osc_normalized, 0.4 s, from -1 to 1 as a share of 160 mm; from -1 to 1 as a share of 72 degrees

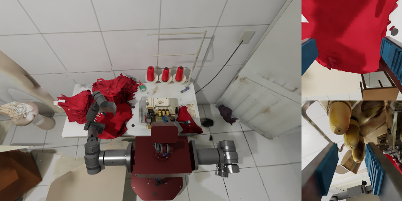R 340 -56 178, 87 49 6, -16 39 -91, 31. L 370 372 192, 1 -4 -100, -4 -100 4, 74. Camera -148 48 1330, 49 0 -87, -1 -100 -1

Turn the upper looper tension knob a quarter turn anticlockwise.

[0.087, -0.011, -0.022, 0.065, -0.006, -0.009, 0.62, 0.000, 0.000, 0.000, 0.000, 0.000, 0.000, -1.00]
